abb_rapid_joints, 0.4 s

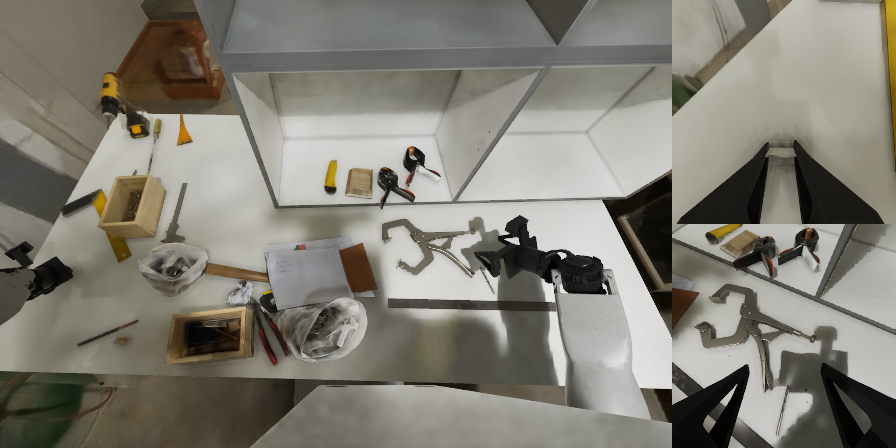R joints 21 -17 -18 111 13 -37 53, 448 -356 114, 61 35 -71, 50 -87 0, 85. L joints 7 74 -46 -54 106 17 -6, 410 859 15, 41 34 -85, 64 -77 0, 28. Torso joints -66. Base. Head 0 62. Camera 159 60 798, 47 0 -88, 0 -100 0
T_ROB_R: MoveAbsJ [20.9,-17.2,-17.8,110.6,13.3,-36.9,53.0], vmax, fine, tool0;
T_ROB_R: g_MoveTo 85.4;
T_ROB_L: MoveAbsJ [7.0,73.6,-45.6,-53.6,106.3,17.4,-5.8], vmax, fine, tool0;
T_ROB_L: g_MoveTo 28.1;
Set_torso [-66.0];
Set_base [0.0,0.0,0.0];
Set_head [0.0,62.1];

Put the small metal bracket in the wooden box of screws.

T_ROB_R: g_MoveTo 86.1;
T_ROB_L: MoveAbsJ [5.3,79.5,-45.0,-61.2,109.1,19.5,-7.4], vmax, fine, tool0;
T_ROB_L: g_MoveTo 0.0;
Set_base [0.0,0.1,0.0];
